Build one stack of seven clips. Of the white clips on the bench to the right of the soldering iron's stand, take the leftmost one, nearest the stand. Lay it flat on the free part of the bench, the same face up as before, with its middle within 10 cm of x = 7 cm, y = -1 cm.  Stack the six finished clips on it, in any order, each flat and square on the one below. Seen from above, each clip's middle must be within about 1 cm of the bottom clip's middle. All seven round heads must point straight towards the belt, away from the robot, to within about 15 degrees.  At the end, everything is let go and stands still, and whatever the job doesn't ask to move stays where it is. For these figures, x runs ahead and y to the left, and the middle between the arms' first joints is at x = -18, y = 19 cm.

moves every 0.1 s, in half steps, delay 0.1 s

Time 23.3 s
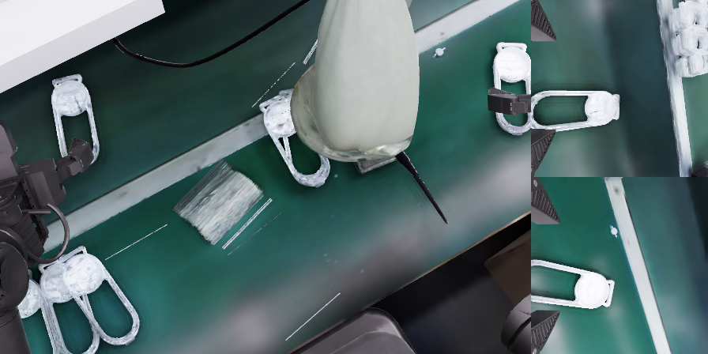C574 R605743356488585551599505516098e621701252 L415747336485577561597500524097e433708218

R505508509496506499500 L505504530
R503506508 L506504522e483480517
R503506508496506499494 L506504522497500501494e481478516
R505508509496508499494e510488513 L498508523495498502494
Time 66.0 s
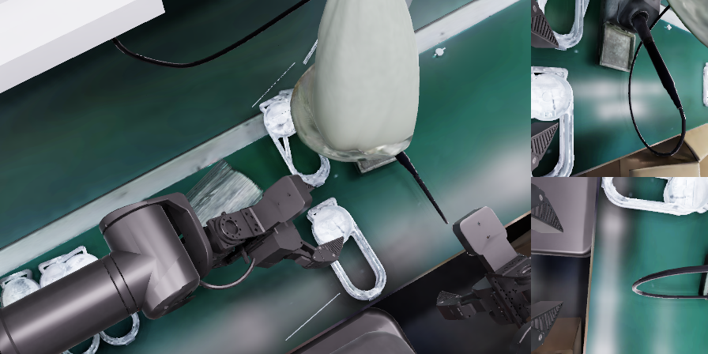C574 R578753279491598518585498553082e640665221 L525750308561572533546501411086e420677240

L453494548506502490500e488512480
L454500551504502491500e495516485
L464498553502500490500
L466498560502498494500
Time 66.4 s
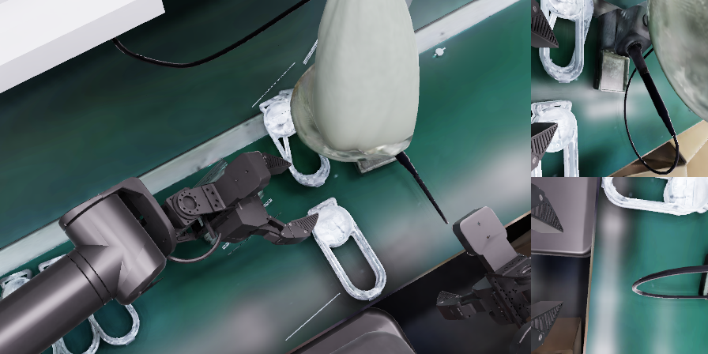C574 R578753279491598518585498553082e640665221 L516748319568565534544500410086e418678238

L474500561
L480500563
L483500564
L485500565e537512525
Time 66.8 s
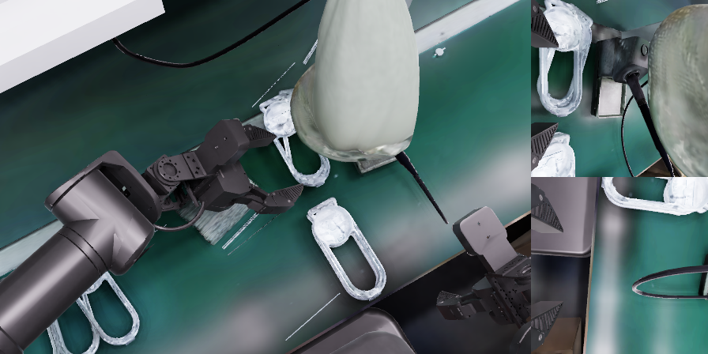C574 R578753279491598518585498553082e640665221 L512748329569564534544500410086e422678241

L490502541e525512514
L493502534501498498505
L493504534500500500505
L494502536
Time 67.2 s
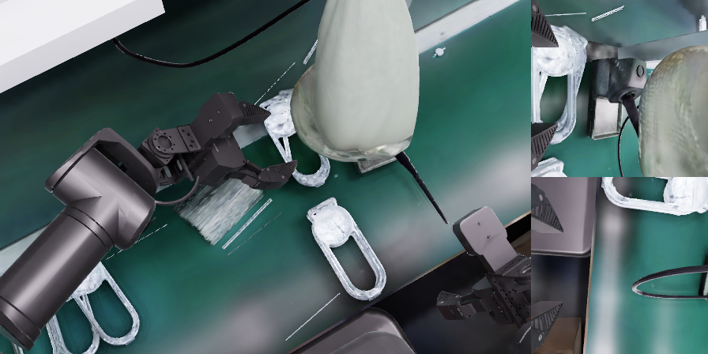C574 R578753279491598518585498553082e640665221 L511748339569564534544501410089e428679246

L494502526
L494500521
L495500519
L497498518
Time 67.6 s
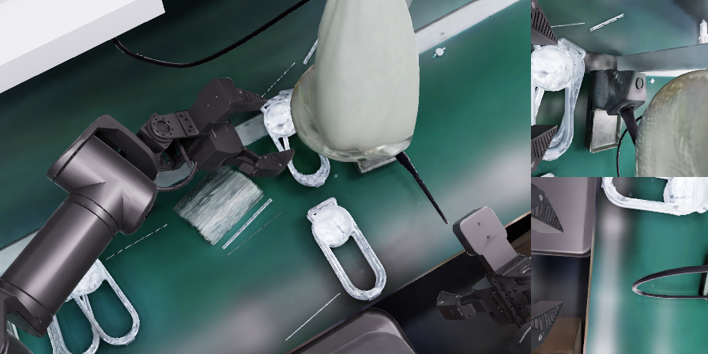C574 R578753279491598518585498553082e640665221 L510749344568565534544501410090e432679249

L498500516
L496500516
L496500516
L496500516
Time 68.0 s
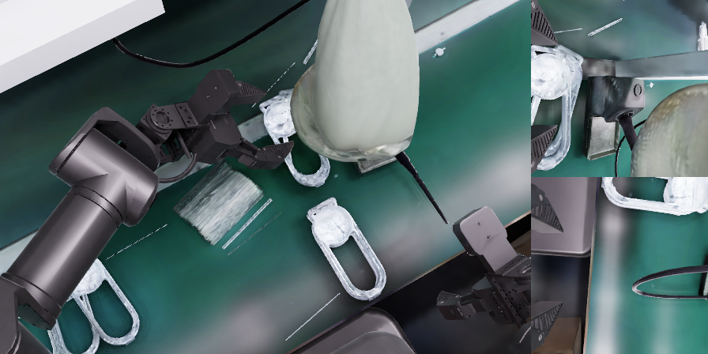C574 R578753279491598518585498553082e640665221 L509749347568565534544501410090e435679250

L498498510
L499498504
hold
hold
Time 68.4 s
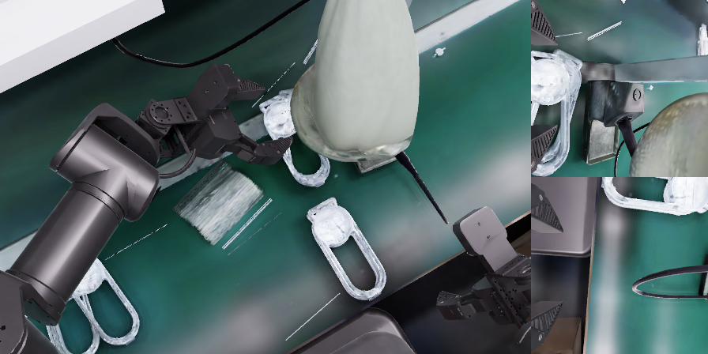C574 R578753279491598518585498553082e640665221 L509749348568565534544501410090e437679251

hold
L508510512
L515520523503500499500
L519528518
L508532512
L504522506
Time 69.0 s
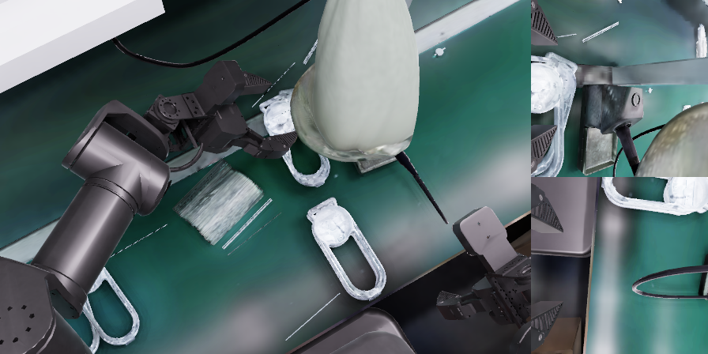C574 R578753279491598518585498553082e640665221 L512752351569564535544502410090e443681254

L504522501
L503522499
L503522497
L501518498
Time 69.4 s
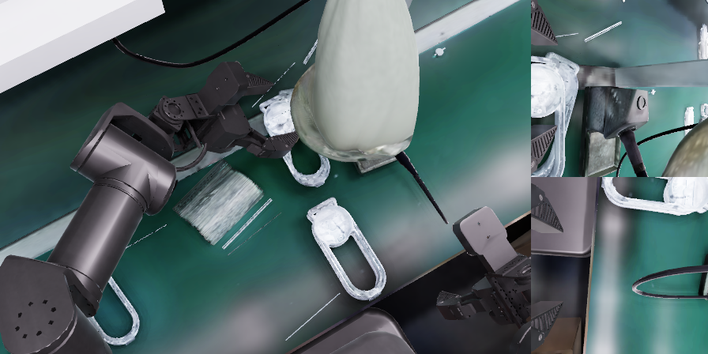C574 R578753279491598518585498553082e640665221 L513755352569563535544502410090e447682254

L501512498498500499467
L503506499499500497467
L503504499498500499474
L503504499498500499488
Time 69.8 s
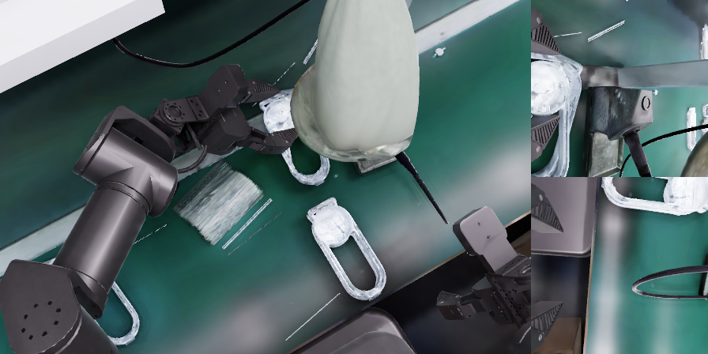C574 R578753279491598518585498553082e640665221 L513757352568564536545502411071e449684254

L503502499500500500488
L503504497498500499488
L501494496
L501484498
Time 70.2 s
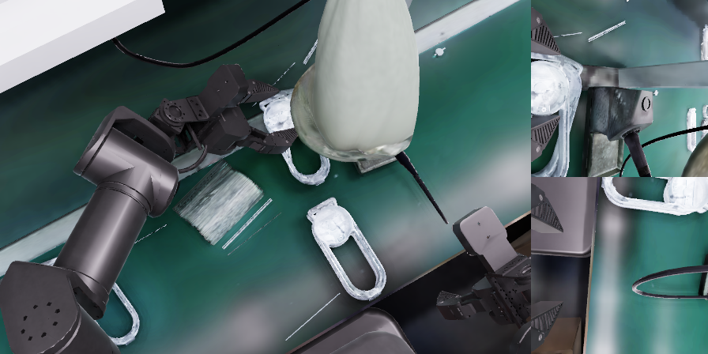C574 R578753279491598518585498553082e640665221 L513757352568564535545501411071e449684254

L499486502
L498490506
L497496503
L496498505
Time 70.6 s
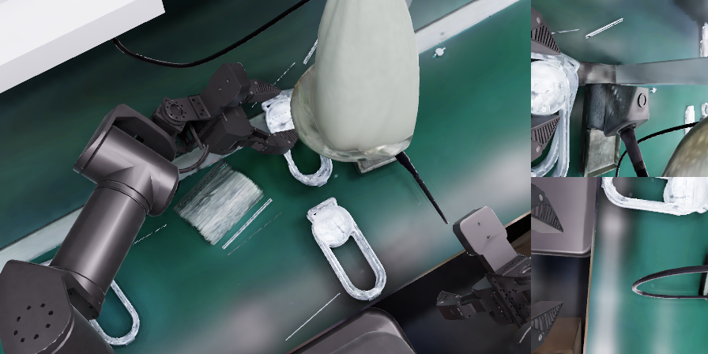C574 R578753279491598518585498553082e640665221 L514755352569564535544501410071e447684254

L496498505
L497496503
L499496502
L497500503
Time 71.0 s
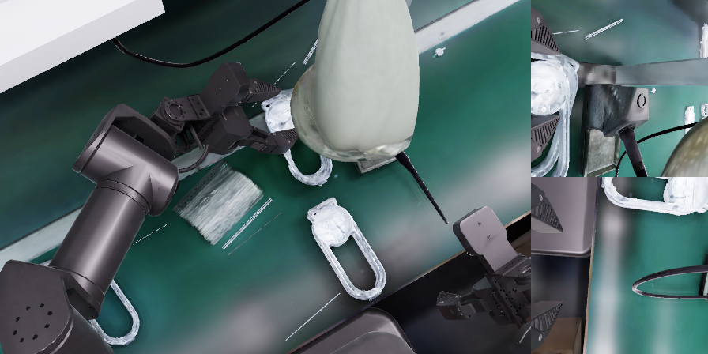C574 R578753279491598518585498553082e640665221 L513755352569564535545501411071e447683254

hold
hold
hold
hold
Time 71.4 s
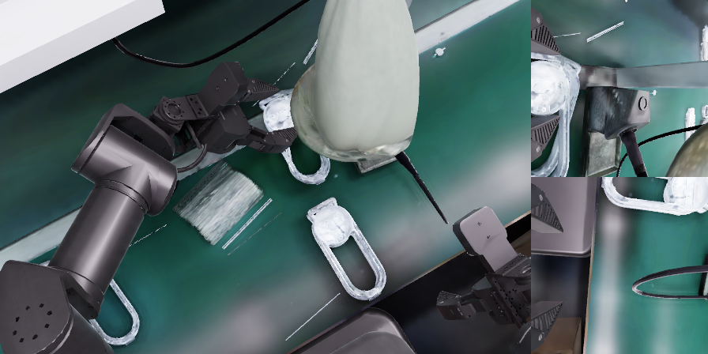C574 R578753279491598518585498553082e640665221 L513755352568564535545501411071e445683253

L491480490
L479460483
L473454470
L482458459
L499476442
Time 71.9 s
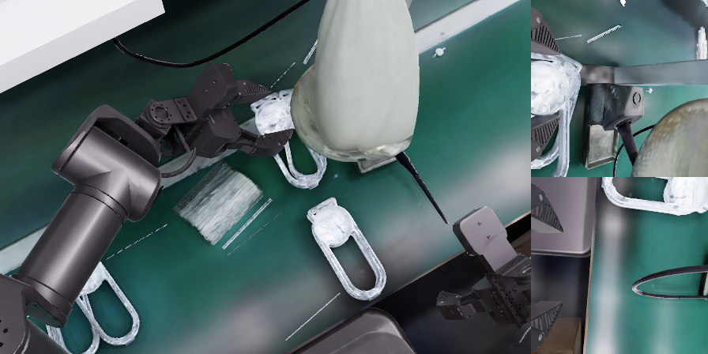C574 R578753279491598518585498553082e640665221 L509748347568564535545501411071e436681250

L508488436
L514498430
L513504428e462518455
L516504427e466522455
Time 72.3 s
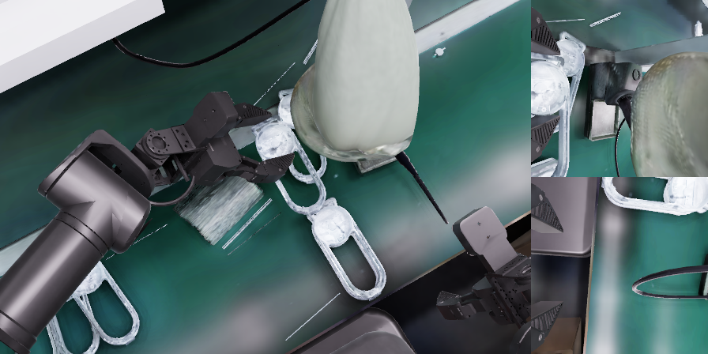C574 R578753279491598518585498553082e640665221 L510746333568564535545502411071e423681241

L518500432
L520500433
L520502433
L524504432
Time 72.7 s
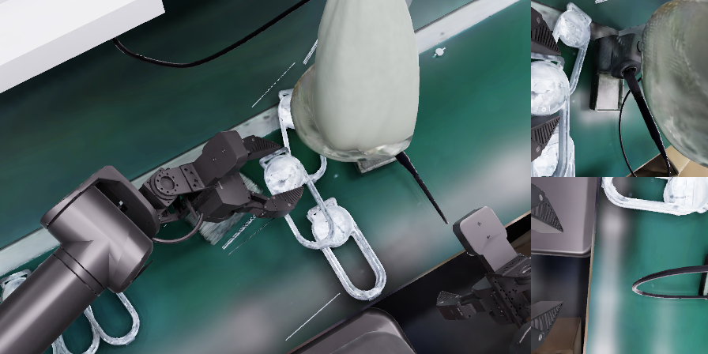C574 R578753279491598518585498553082e640665221 L513745321568563536545502411071e418684233

L526504433
L519504456
L516506464500498500490e497518480
L515506463e499520476
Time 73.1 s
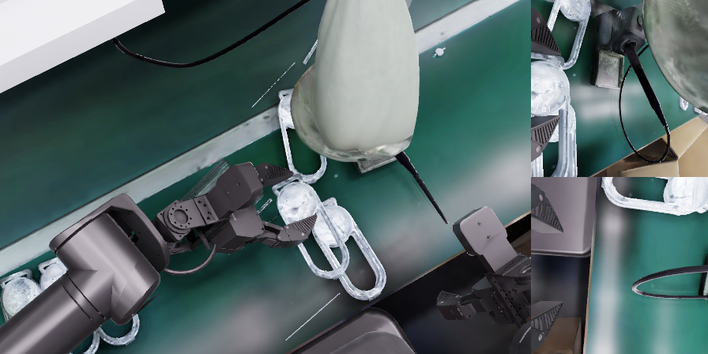C574 R578753279491598518585498553082e640665221 L517745312568563536545502411071e415685229

L520504461
L511502477
L507502481
L507504481
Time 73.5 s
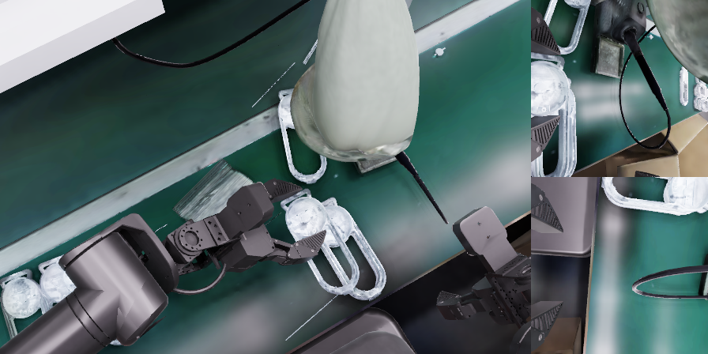C574 R578753279491598518585498553082e640665221 L520745306568563537546502411071e415688225

L507504481
L505506483
L505508483
L505508483
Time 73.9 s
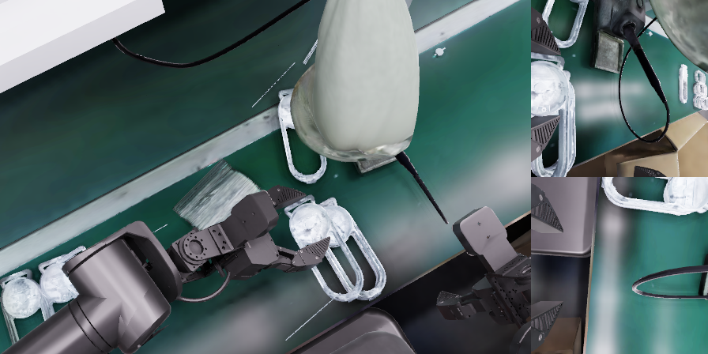C574 R578753279491598518585498553082e640665221 L522745304568563537546502411071e415688224

L505506483
L503506486
L502506490
L500508496
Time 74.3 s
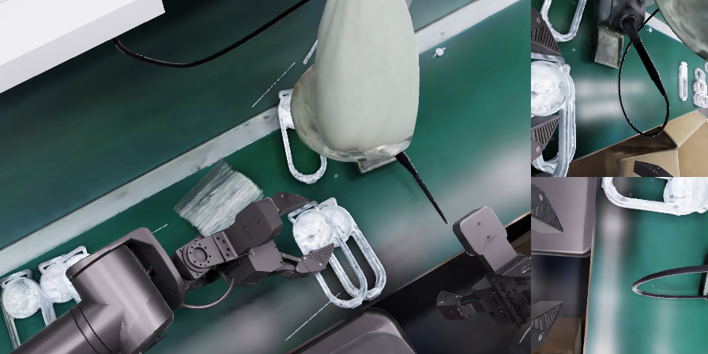C574 R578753279491598518585498553082e640665221 L523745301568563537546502411071e414688224

L500506496
L500506496
L500506496
L499504497
hold
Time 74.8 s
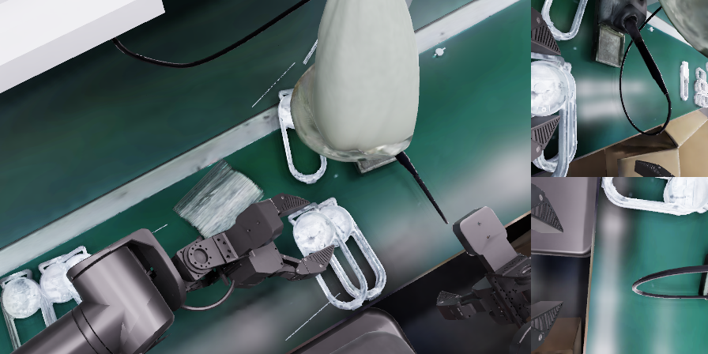C574 R578753279491598518585498553082e640665221 L523745301568563537546502411071e415689224

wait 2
L517508511499498502490
L531514519
L530506512
L519510512500498500490
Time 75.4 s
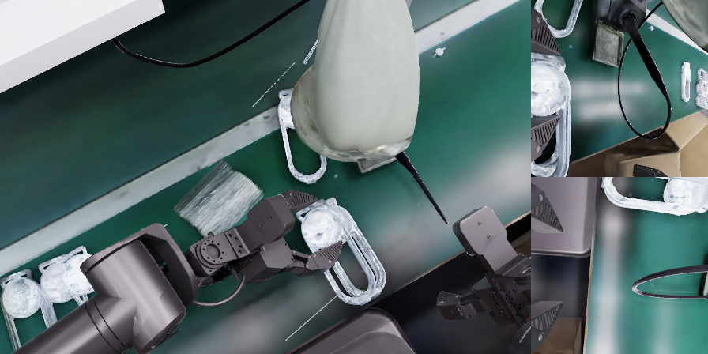C574 R578753279491598518585498553082e640665221 L527747303567564537547502412071e418690226

L520512514
L522512511500498500490
L510506506
L507508503
